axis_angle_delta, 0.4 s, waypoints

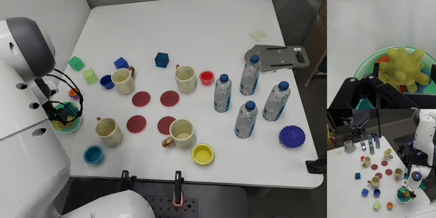R 442 446 90, -7 7 -100, 2 100 7, 78. Camera 16 -196 856, 53 18 -83, 8 -98 -17

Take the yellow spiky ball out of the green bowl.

position: 0.0 0.0 0.0; rotation: -0.14 -0.23 0.96 0.2; gripper: 3.4
